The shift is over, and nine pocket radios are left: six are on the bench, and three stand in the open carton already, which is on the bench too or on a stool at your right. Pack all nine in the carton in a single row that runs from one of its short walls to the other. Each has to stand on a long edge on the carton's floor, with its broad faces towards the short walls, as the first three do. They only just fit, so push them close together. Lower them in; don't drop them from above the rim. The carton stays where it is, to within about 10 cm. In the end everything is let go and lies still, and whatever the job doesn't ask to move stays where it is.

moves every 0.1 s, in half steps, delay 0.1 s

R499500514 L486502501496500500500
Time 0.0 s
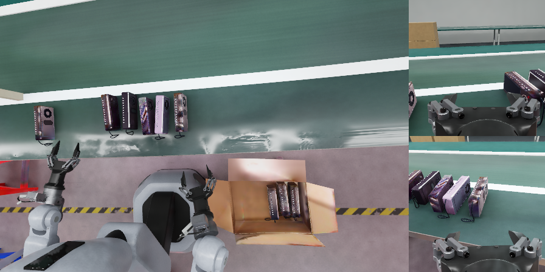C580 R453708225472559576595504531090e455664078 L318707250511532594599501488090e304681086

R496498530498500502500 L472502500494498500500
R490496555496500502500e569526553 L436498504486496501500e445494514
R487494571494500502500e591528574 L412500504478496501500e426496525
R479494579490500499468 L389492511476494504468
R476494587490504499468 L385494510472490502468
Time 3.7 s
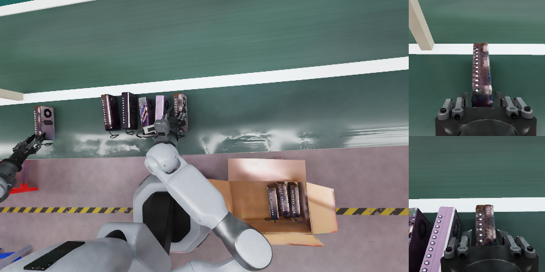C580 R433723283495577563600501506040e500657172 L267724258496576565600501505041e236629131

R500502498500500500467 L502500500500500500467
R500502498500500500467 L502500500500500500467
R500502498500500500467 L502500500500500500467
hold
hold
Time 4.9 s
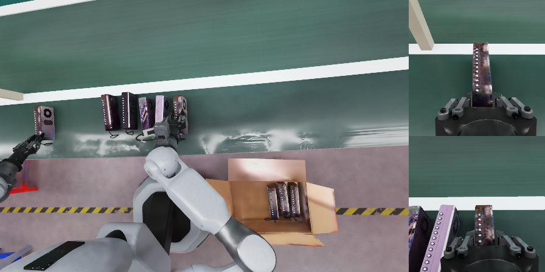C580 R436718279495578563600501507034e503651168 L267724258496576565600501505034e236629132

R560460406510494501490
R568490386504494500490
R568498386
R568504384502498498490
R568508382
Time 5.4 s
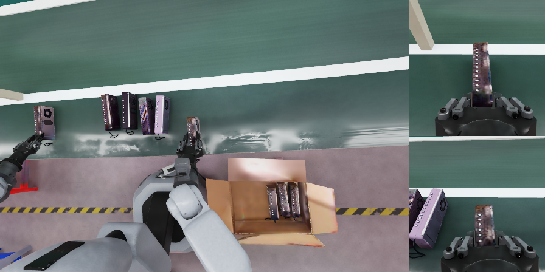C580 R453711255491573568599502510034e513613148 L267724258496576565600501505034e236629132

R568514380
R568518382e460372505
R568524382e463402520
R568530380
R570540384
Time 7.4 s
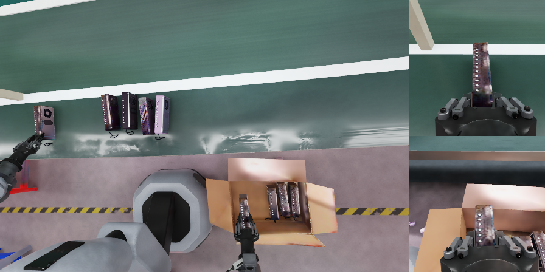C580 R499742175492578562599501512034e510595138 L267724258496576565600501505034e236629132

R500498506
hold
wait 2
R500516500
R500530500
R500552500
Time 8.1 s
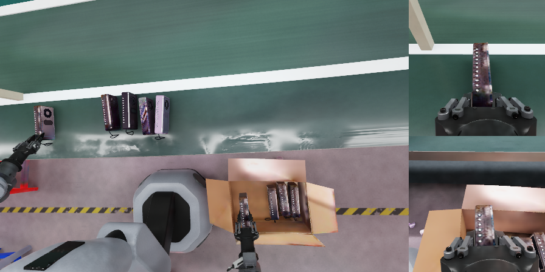C580 R498744176491577563599501512034e511597138 L267724258496576565600501505034e236629132

R502566500498500500490
R502548500
R506546502
R506562498
R502548502
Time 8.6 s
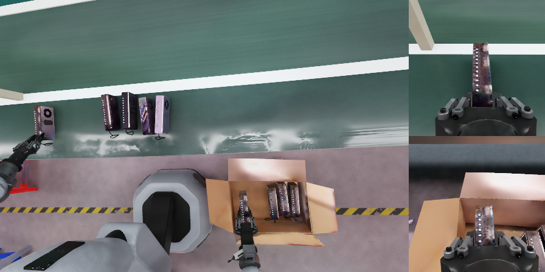C580 R498757175491578562599501513034e513610138 L267724258496576565600501505034e236629132

R504554502e488544407
R504568498
R502554506e472554380
R499550508e467556396
R510550507
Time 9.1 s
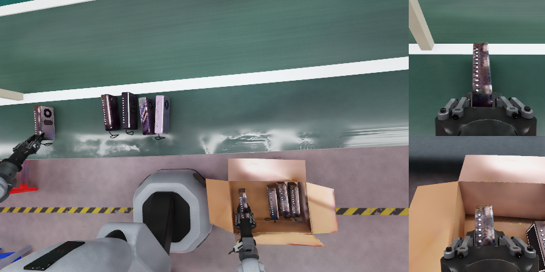C580 R497771175490579561599502514034e510623121 L267724258496576565600501505034e236629132

R509548509
R504540504e464552439
R502534500e458546435
R510526503
R509518509
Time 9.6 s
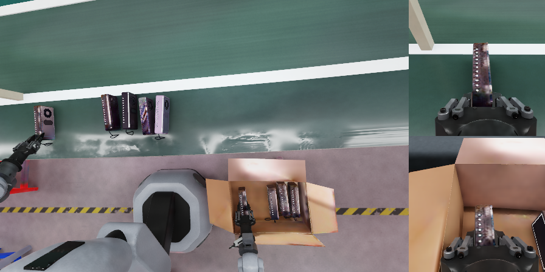C580 R498782175491578561599502513034e501636104 L267724258496576565600501505034e236629132

R504516504e470530464
R498514496e463528453
R506510502
R509510509
R504512506e474526476
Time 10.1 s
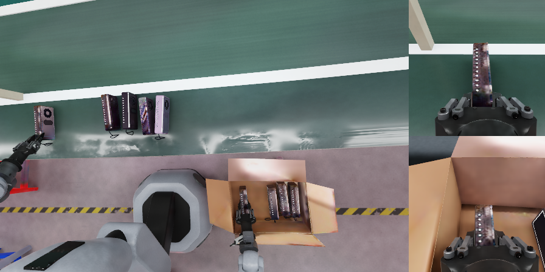C580 R498786175491578562599501513034e495642098 L267724258496576565600501505034e236629132

R500514498e466526470
R504506500
R504504502
R504504502
R502504500
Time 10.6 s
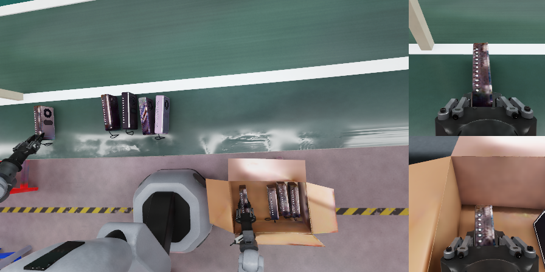C580 R498787176491577563599501513034e491645095 L267724258496576565600501505034e236629132

R502504500
R502506500
R502504500
R504504502
R504504502
R502504500
R502504500
R502504500
R502504500
R502504500498502498514
R502504500498502498506
R502504500
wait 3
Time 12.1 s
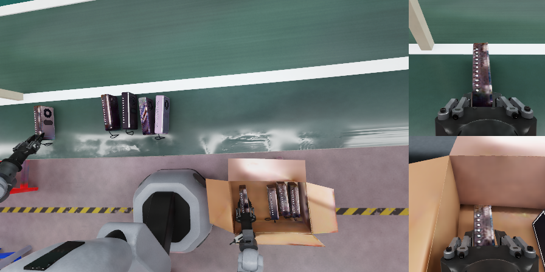C580 R498787176492578562599500513040e492644094 L267724258496576565600501505034e236629132

R500484500
R500468500
R503434492
R505408486e506412476
R506382476e502386472
R506366472500498502500
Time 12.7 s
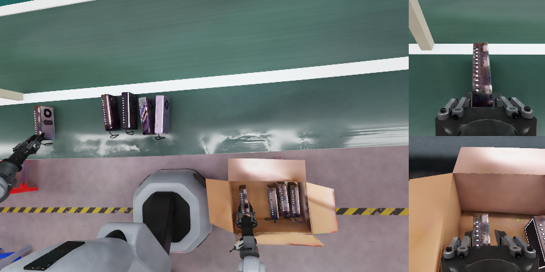C580 R500773174492578562599500512040e493631092 L267724258496576565600501505034e236629132

R476370500502480502500
R447380537504464500500
R420398565504458500500
R409412574504458500500
R398422579504460502500 L500486500
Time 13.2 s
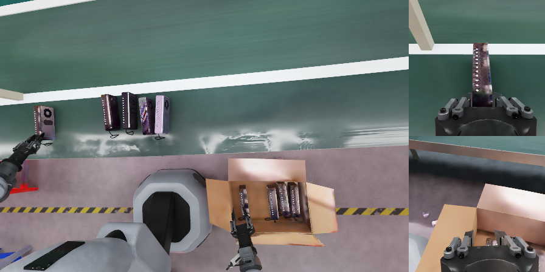C580 R489744180478577559594500535040e495606093 L267724258496576565600501505034e236629131

R398428579504460500500 L500470500
R392430581506460500518e525476546 L524440508502514502490
R392430581506462500518e529482550 L547416515506526504490
R391432575504460500513 L587420516508540507490
R391432575506460500500 L615436512508548507490
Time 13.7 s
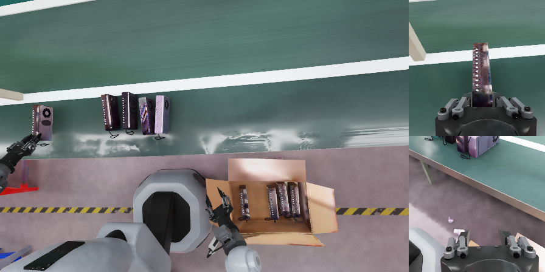C580 R463726200458576550576499565056e500600103 L274714258503576565600504491034e237629128

R393430575508462499500 L632452503506552504490
R391428575508462499500 L632456501508552505490
R389426575510462499500e537524575 L633462495508552505490
R389424573510462497500e536526589 L635466491506552504490
R390426563508462497500 L635470487506554504490
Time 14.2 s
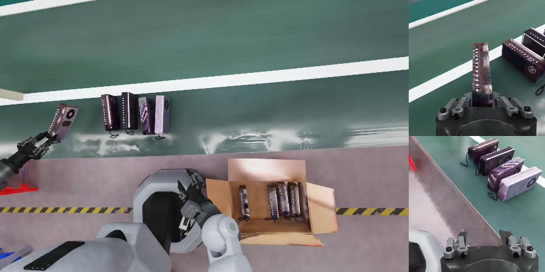C580 R436709219445574538551494586057e508606118 L308703258529573561585509448034e235618140

R389424565510462497500 L633472485506556504490
R391422565510462495500 L632480479504556506490
R392420563510464495500 L632480481506556506490e535436611
R402424560510468497500 L634482479506556504490e545448611
R410430554510472497500 L634486479506556504490
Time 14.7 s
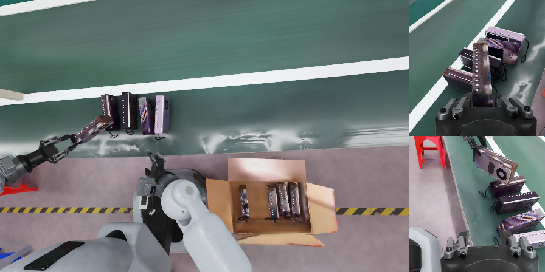C580 R407691233438575523519487597057e514617146 L344698252553573543549515414034e242597167

R437450540508480497500 L634488479506556506490
R460466525506488498500 L632490479506556506490
R485486513 L622490480506552504490
R494494506 L609490483506546502490
L577492491506532502490
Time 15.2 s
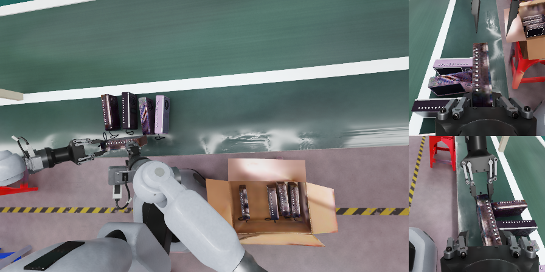C580 R395682240437575518507482598057e512620164 L377696243564576516502519402034e259587194

L550492495504520500490
L524494502502508500490
L512494503
L504496504
L504494504
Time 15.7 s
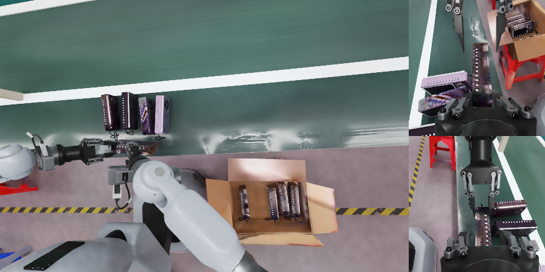C580 R395682240437575518507482598057e512620165 L385696241564576509489521403034e267585202

L504494504
L504494504
L504496502
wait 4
R494516504
R485530509
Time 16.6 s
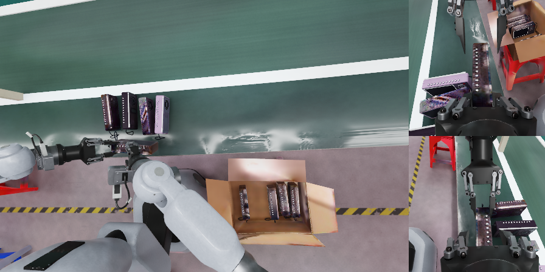C580 R395682241437575519507481598057e512620165 L386695242564576510489521403034e267585202

R477550509
R473560510
R478554505
R482544503
R492524499500498500460
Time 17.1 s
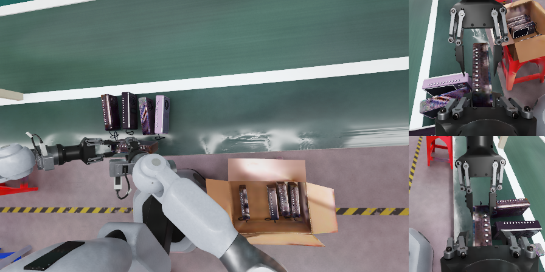C580 R390692244437575519507481598057e510623173 L386695242564576510489521403034e267585202

R498512496500498500460
R502504496500500500460
R502504498498500500467
R502504498498500498467
R502504498500502498467
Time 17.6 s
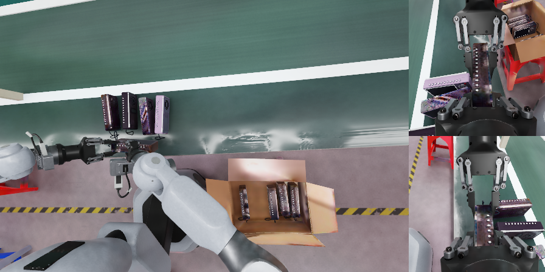C580 R389694244437575518506481598034e509624174 L386695242564576510490521403034e267585202

R502504500
hold
hold
hold
L500500500500500500516
L500500500500500500516
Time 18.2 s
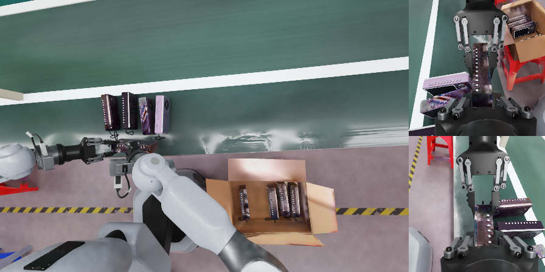C580 R389694244437575519506481598034e509624174 L386695242564576510490521403034e267585202

L500500500500500500514
R496494500
R496494500
R496496500
R498496500
R498496500 L488490497
L478478497
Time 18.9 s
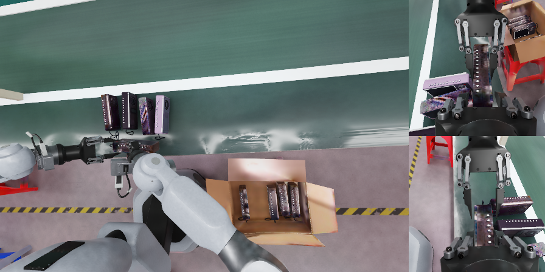C580 R389695244438576519506481598034e509624174 L386694242565576510489521403048e266585200

L450452499500496498500
L428434497500492498500
L415446514503470490500
L414466528503450484500
R512506495498502502490 L408490528499444484500
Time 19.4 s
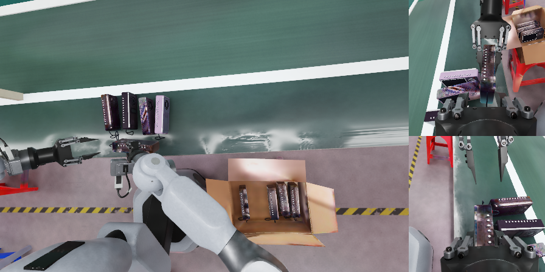C580 R389695244438576519506481598034e509624173 L371682244566572520505523403048e253585182

R527510488498506502490 L410494532501446482500
R560528472494516502490 L405500536501444482500
R583540457490524503490 L403504538501444484500
R606552447488530503490 L399502535501444484500
R612554441490534503490 L396502533501444482500e479596396
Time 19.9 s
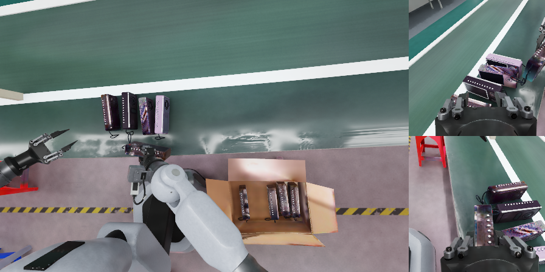C580 R403699239438575525520484597034e512620157 L345681256557562554555520419048e237603155

R617554436490536503490 L394502531503444482500
R615554431488536503490 L390500531503444482500
R615554433488536503490 L384498524503444482500
R615554433490538503490 L378498524503444482500
R617554432490538501490e474426444 L389496519503450484500
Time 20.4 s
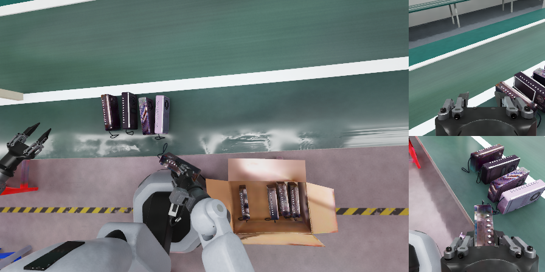C580 R433711225446575538550492586034e511606128 L314681264531553579590510458048e236626132

R617554428490538501490e474426464 L395492517505454486500
R617554426490538501490 L423494513505466490500
R619554426490540501490 L451496507502480494500
R619554422492540501490 L478500503500490498500
R619554422494540502490 L488502501
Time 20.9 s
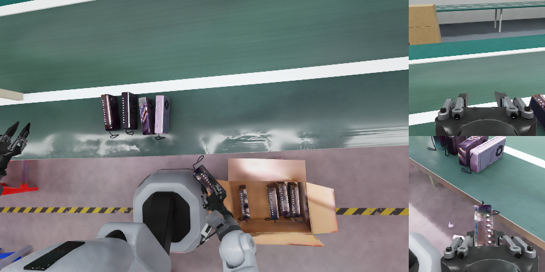C580 R463722209459575551576498564034e505593117 L294679267511549586599502487048e239635123

R618554418492540499490e497478514
R618552418492538499490e503484522
R614552413492538499490
R616552414494538498490
R606548419496534498490
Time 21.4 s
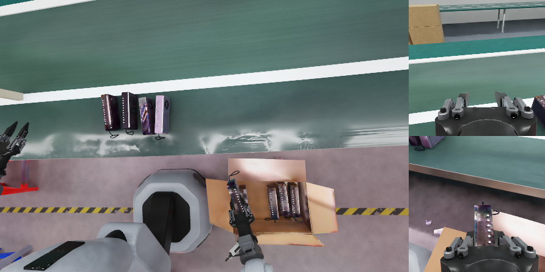C580 R493734191478577560594500533034e504590118 L293679268510549587599502488048e239635123

R597542428496532500490
R566532446496522500490
R541522463498512498490
R517510481498506500490e497508486
R507504490e495502484
